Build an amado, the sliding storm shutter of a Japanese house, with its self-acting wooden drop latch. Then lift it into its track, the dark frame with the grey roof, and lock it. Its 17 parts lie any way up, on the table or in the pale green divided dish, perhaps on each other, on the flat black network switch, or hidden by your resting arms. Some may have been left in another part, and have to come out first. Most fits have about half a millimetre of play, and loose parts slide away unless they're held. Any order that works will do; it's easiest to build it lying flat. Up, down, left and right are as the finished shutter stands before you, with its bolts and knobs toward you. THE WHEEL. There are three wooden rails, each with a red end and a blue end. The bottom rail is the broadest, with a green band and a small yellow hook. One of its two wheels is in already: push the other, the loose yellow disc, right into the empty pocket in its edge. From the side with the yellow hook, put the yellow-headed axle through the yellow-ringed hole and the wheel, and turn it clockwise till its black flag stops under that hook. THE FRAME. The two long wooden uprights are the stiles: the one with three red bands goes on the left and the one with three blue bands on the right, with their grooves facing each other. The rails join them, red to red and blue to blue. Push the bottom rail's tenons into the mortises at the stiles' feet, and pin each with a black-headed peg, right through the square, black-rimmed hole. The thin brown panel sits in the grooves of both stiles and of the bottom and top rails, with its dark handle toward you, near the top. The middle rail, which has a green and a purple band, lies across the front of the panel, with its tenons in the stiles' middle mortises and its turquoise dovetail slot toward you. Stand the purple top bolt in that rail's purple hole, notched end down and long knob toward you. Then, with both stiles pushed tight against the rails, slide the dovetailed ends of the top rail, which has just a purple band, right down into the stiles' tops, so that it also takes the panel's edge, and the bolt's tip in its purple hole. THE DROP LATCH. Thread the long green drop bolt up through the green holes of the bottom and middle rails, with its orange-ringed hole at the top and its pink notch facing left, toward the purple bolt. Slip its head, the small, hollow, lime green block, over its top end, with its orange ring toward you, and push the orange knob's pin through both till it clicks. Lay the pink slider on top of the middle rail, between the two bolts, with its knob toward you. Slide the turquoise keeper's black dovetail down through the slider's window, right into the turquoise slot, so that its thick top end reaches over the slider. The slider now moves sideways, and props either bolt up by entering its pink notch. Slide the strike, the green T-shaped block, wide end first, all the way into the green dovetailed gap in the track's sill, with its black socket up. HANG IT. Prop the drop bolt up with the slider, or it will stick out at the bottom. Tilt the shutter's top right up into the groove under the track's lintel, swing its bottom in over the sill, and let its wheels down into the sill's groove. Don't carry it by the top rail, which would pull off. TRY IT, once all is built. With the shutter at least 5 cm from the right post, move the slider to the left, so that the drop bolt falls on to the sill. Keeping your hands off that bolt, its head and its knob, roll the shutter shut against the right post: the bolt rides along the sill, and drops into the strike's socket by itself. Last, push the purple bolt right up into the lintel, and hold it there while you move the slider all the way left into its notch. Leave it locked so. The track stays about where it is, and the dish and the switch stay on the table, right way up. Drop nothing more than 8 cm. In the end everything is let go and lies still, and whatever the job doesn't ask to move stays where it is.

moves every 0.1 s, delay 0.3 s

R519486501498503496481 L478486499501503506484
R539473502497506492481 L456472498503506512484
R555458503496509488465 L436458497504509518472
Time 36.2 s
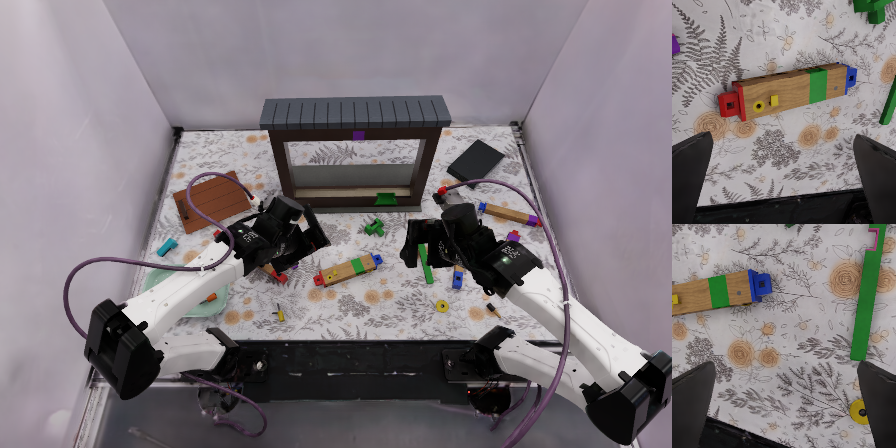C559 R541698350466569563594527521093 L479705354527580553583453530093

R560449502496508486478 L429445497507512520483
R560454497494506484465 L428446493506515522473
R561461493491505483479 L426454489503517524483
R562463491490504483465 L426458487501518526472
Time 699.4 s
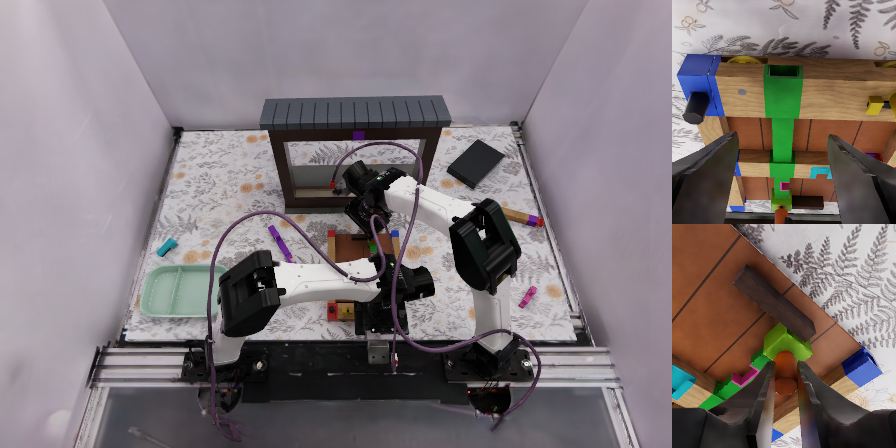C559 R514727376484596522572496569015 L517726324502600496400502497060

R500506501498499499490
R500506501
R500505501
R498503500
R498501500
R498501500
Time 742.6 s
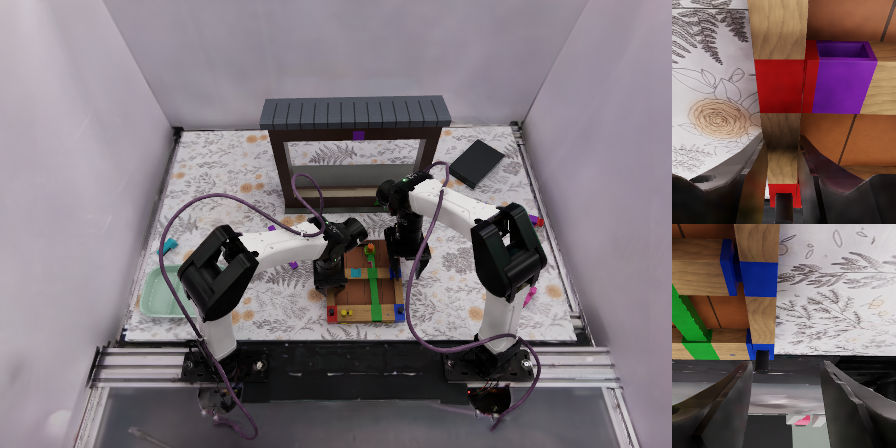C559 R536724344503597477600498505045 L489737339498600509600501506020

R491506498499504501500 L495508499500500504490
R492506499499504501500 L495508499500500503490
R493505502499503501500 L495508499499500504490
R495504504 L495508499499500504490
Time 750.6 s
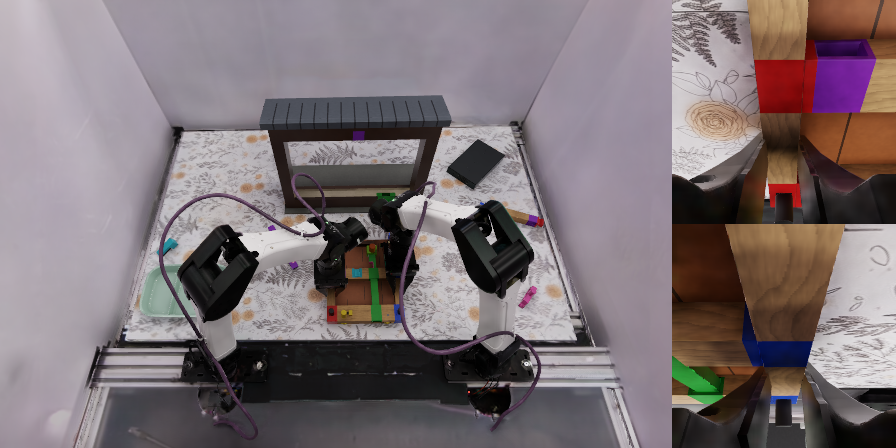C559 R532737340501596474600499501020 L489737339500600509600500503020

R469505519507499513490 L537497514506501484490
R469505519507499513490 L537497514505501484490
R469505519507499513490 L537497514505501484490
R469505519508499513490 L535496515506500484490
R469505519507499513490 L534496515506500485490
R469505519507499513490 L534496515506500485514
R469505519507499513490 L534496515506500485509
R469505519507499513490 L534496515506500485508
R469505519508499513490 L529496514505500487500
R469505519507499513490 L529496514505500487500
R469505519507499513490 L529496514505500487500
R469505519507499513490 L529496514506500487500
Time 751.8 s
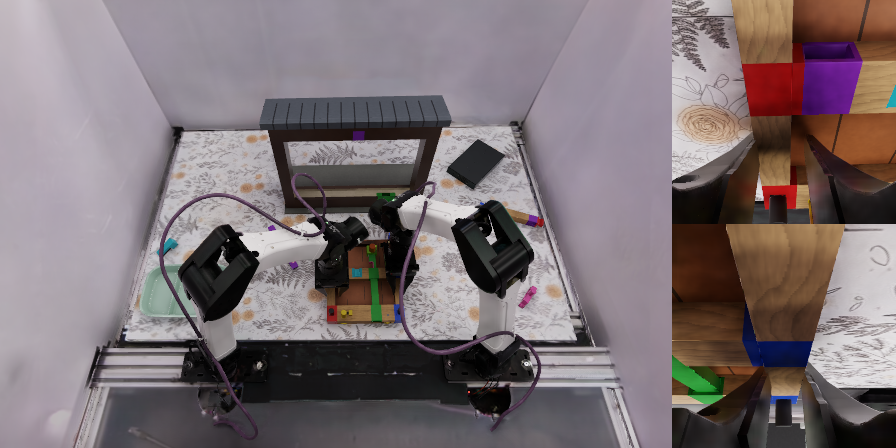C559 R532737340501596474600499501020 L491737340502600509600498502030

R469505519508499513490 L529495514506500487500
R469505519507499513490 L529496514506500487500
R469505519507499513490 L529495514506500487500
R469505519507499513490 L529496514506500487500
R469505519507499513490 L529495514506500487500
R469505519507499513490 L528489513506500487500
R469505519507499513490 L527483512506500487500
R470504520508499512490 L522470512506499488500
R471503520508499512490 L517458511507498488500
R471503520508499512528 L494451514511493488500
R471503520508499512528 L470445517515487489500
R471504520508499512527 L450450525517481491504
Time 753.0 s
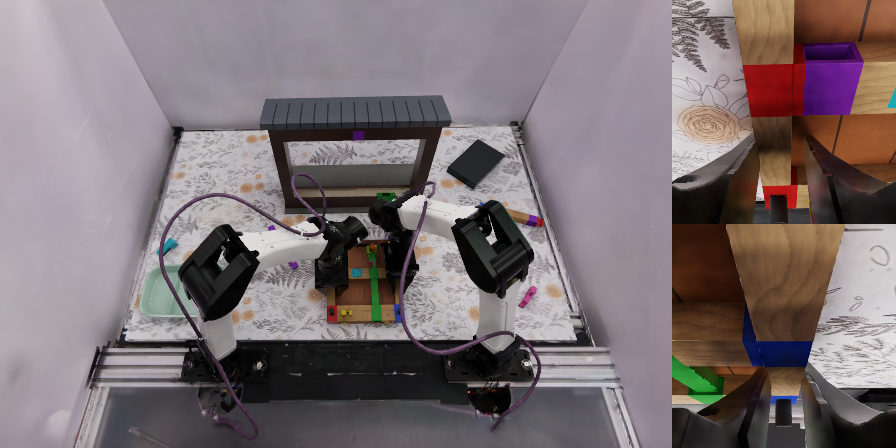C559 R532737340501596474600499501020 L491737340502600508600497502029

R480501515506499508500 L433466526516478498500
R485500512504500506500 L436485532513478504509
R486500512504500505500 L443497535511479507506
R487500512504500505500 L457501537510482507506
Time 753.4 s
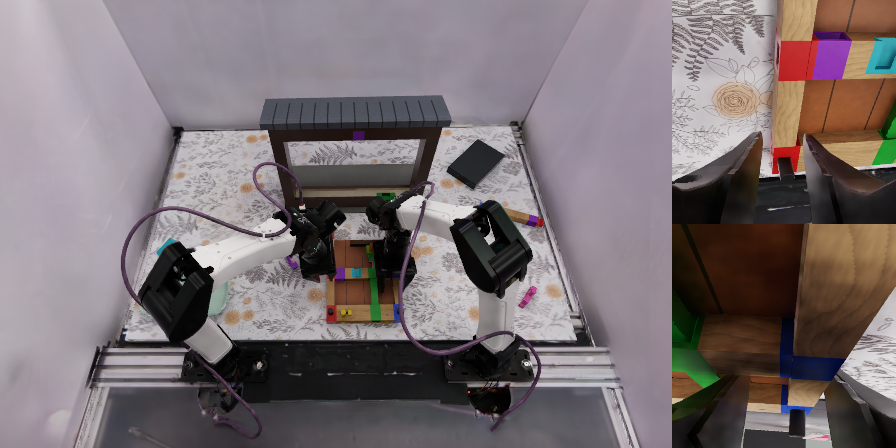C559 R528738342495597476600505502047 L483722345514597522598483513030

R491500510504500504500 L466502539511485507500
R495499507503500502500 L475502539511487506500
R497499506 L480504539510488506500
R499492505 L484505540509489506500
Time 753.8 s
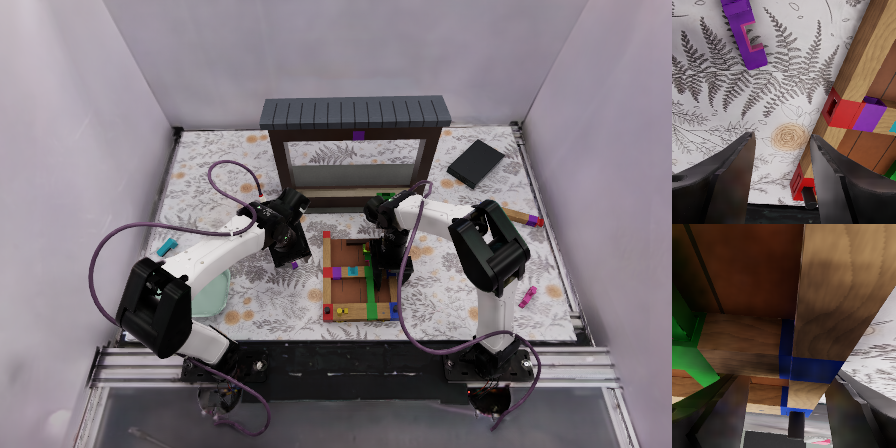C559 R526738344492597478600509502048 L468721355505595532593484533039

R502486503 L488503541509489505500
R504474500502498501500 L491499544510489504500
R508463495502496502500 L494496547511489503500
R504459486508487511500 L495496547512488503500
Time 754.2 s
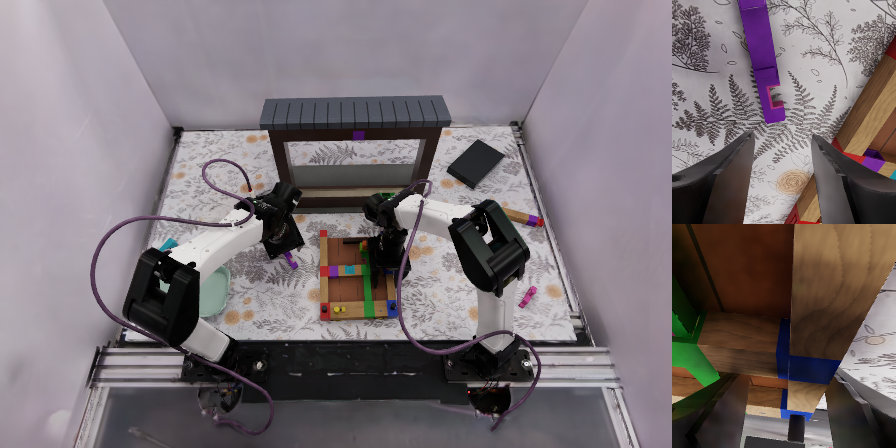C559 R524738346489597480599512503048 L462725364497594535590487542039

R499455480514477520500 L495497547512488503500
R494459474520469526500 L496495535510491503500
R491468469522464528500 L496491526509493502500
R490481470524462527500 L497487518508495502500
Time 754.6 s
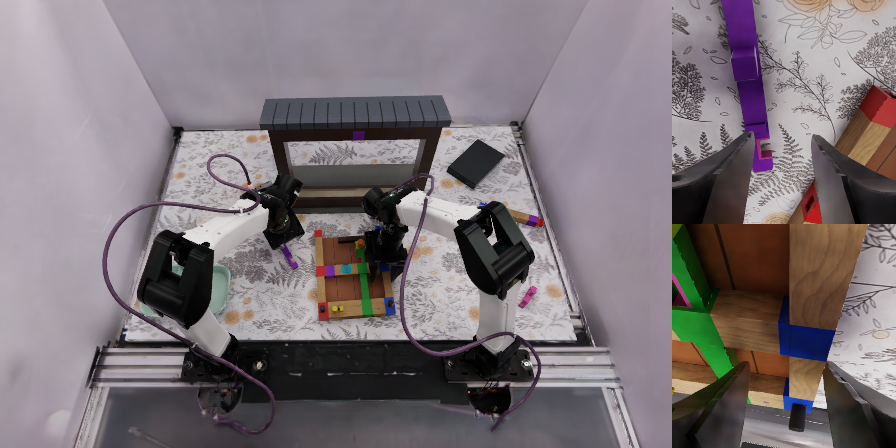C559 R521731348481598489597520511048 L460729375491592539586488549039

R490488473526462526500 L497486514507496501500
R488492477529462526500 L497487513507496501500
R486492479531462526500 L497487512506496501500
R484494482534463526500 L498488511506497501500
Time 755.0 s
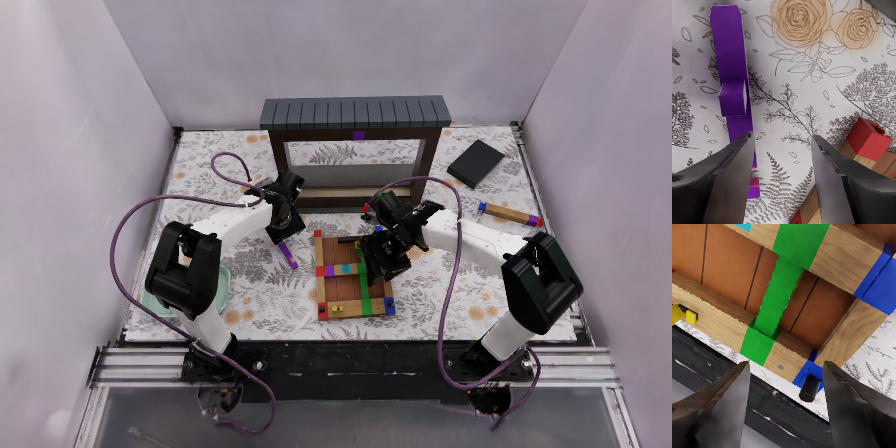C559 R517723342457590500582538543048 L460730378489591540585488551039

R483495483536464526500 L498490508504498501500
R482499483538465526500 L499494504
R481499484540466527500 L499497501
R479501486541467528500
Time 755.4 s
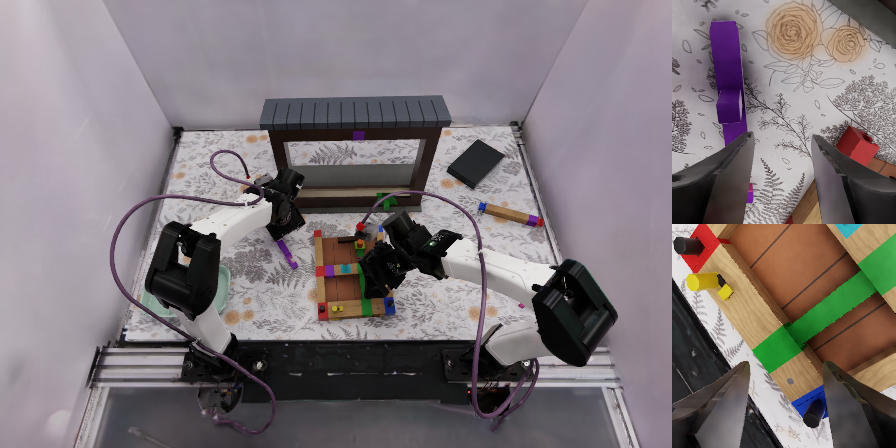C559 R512722336435576505551539577048 L460728381487589544584486552039

R478501487543468528500
R483496493533476522500
R489493497523485515500
R495491501513492508500
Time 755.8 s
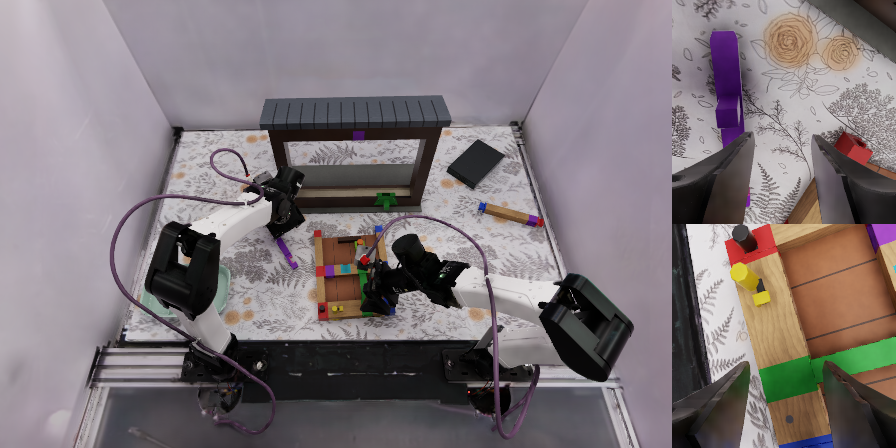C559 R506725330417556503516518597048 L459727382486588545584486553039

R501496499508496504500
R506504496503498500500
R508508495
R508508495
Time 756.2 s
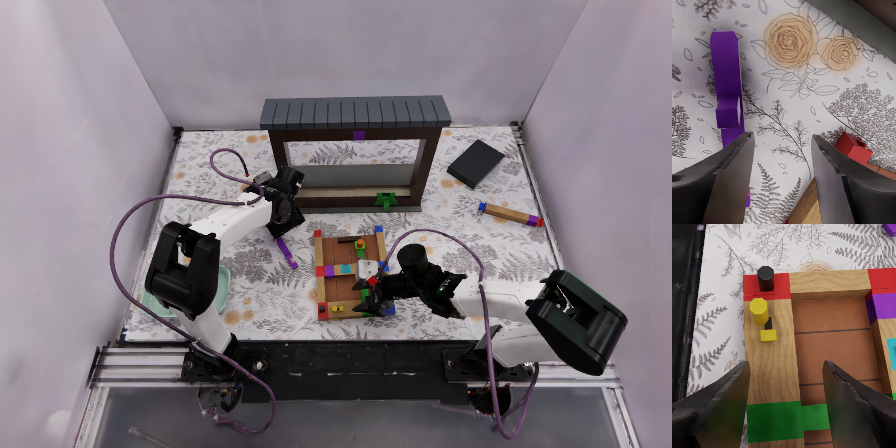C559 R501722330408540501499497600048 L459727382486588545584486553039

R506505497
R503501499 L500501498
R502501499 L500501498
R502502498
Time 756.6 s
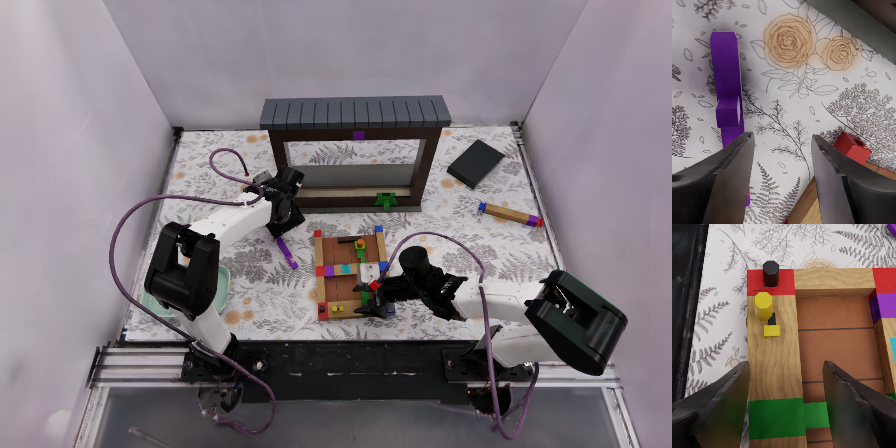C559 R502723329408540500498494600048 L459726382486588545584486553039

R502503498
R502503499
hold
hold
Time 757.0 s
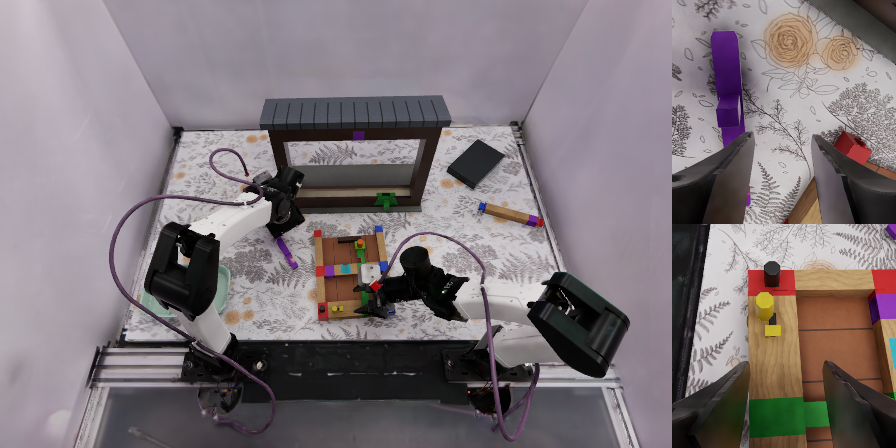C559 R502723329408540500497494600048 L459726382486588545584486553039

hold
hold
L496503498499500502500
L492504497498500504500
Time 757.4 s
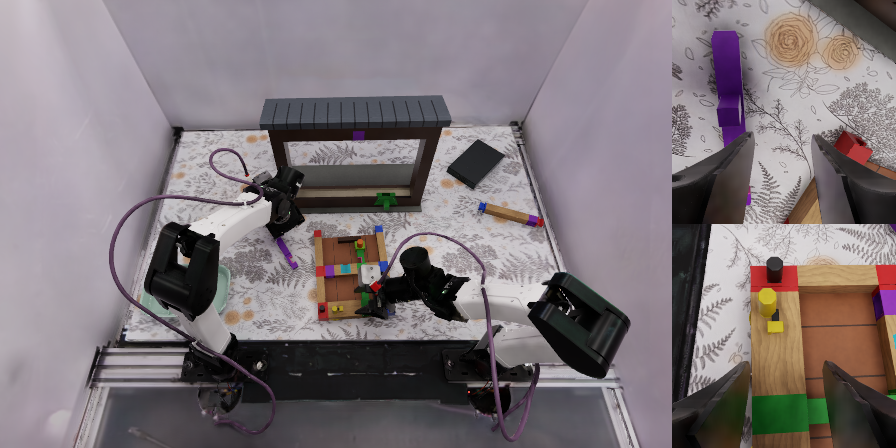C559 R503724328409541500497495600048 L459726382486588545584486553039

L489506496498500505500
L490505497498500505500
L489506497498500506500
L487507496498500507500
L485508496498500508500
L484509495498500509500
L485509495498500508500
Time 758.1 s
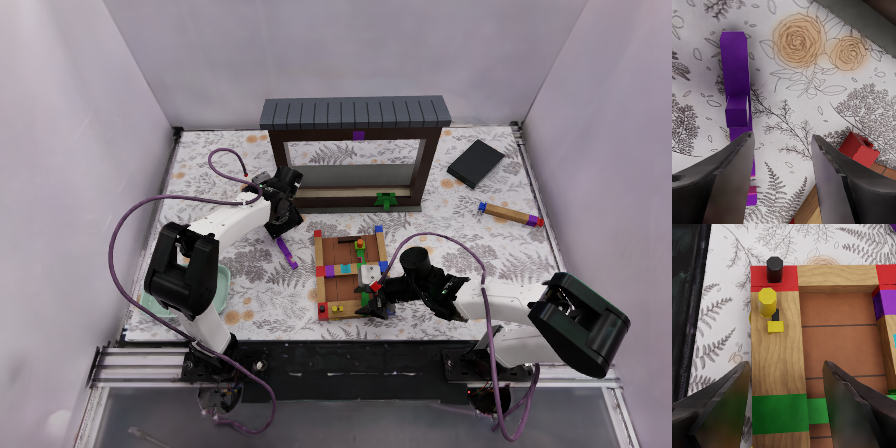C559 R503724328409541500497495600048 L458727381485589544584488553039

L488510494498500507500
L490510494497499506500
L491510494497499506500
L491510494497499505500
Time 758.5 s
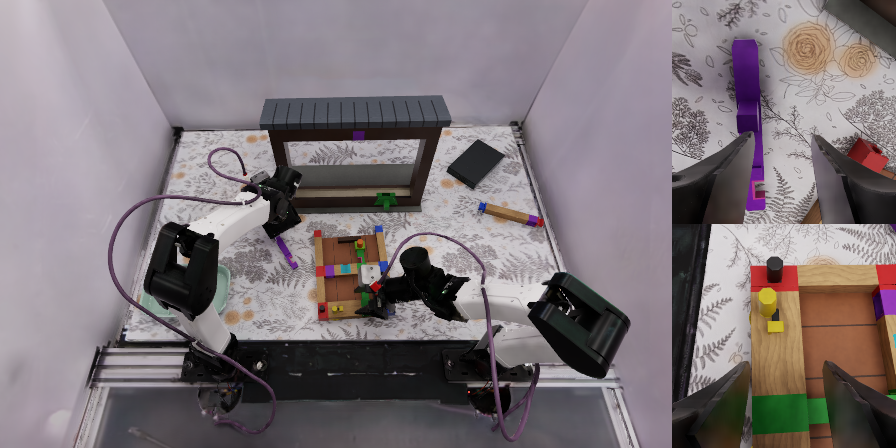C559 R503724328409541500497495600048 L456726381482588544584490553039

L492510495498500505500
L493509495498500504500
L495508496498500503500
L498505499
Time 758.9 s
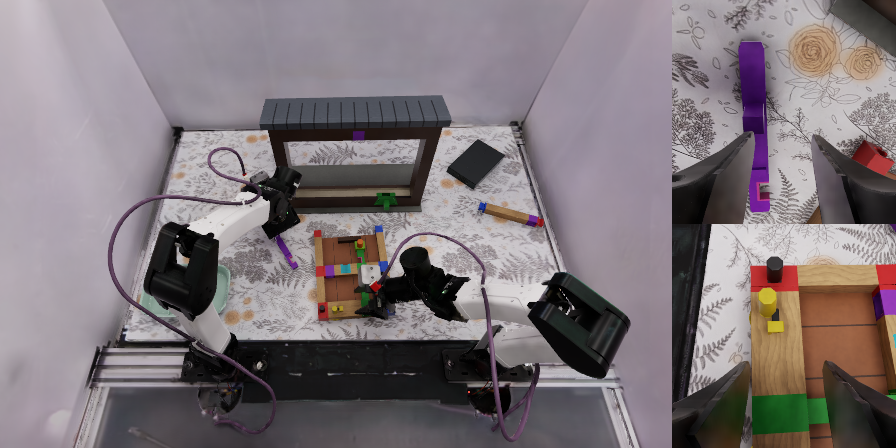C559 R503724328409541500497495600048 L455727381480588544584492553039

L499504500
L500503500
L501502500
hold
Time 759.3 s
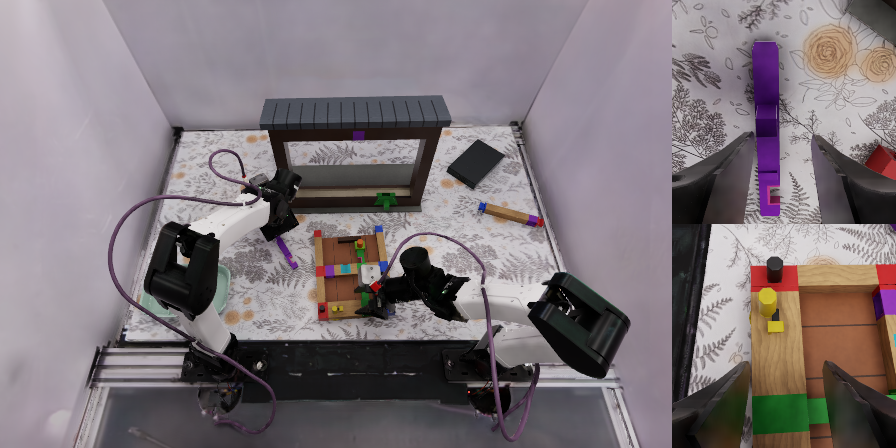C559 R503724328409541500497495600048 L453728380478588542584496554039

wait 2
R493503502500499500500
R487505504501498499500
R483506506501497500500
R484499507502497501500
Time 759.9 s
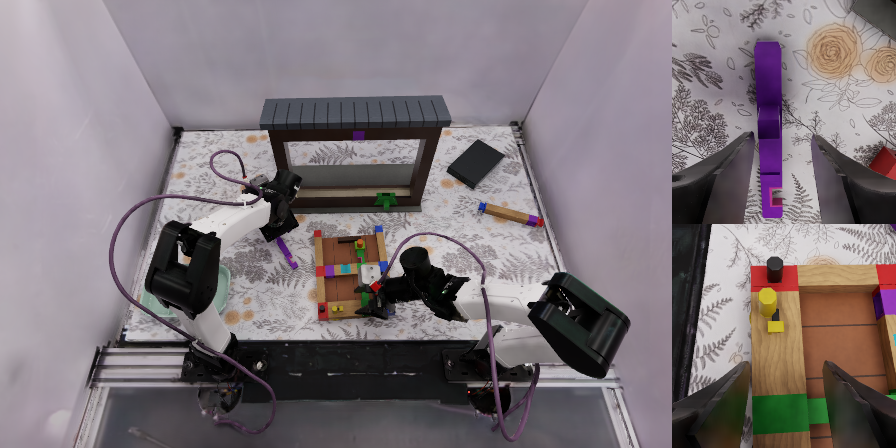C559 R503724328409541500497495600048 L453729380477588542584496554039

R481491510504497504500
R481488509505497505500
R481491508505497504500
R482493506504496503500
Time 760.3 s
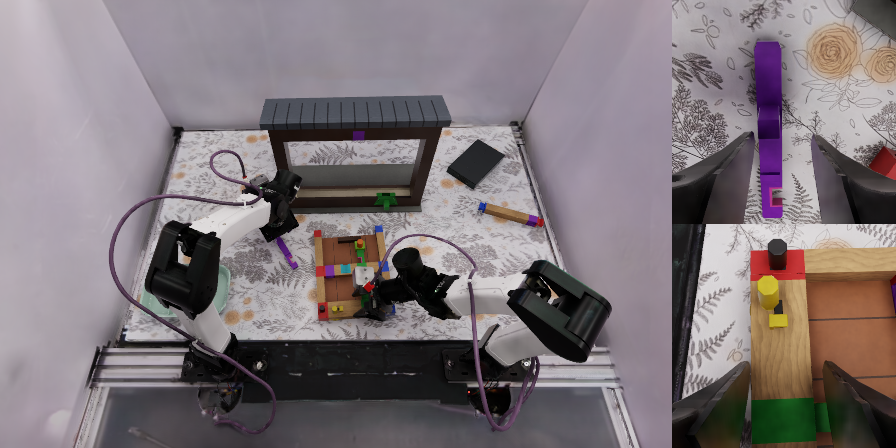C559 R501729328411545497496499600048 L453729380477588542584496554039

R482492506504496503500
R482492507504497503500
R485492506504497503500
R488492504504497503500
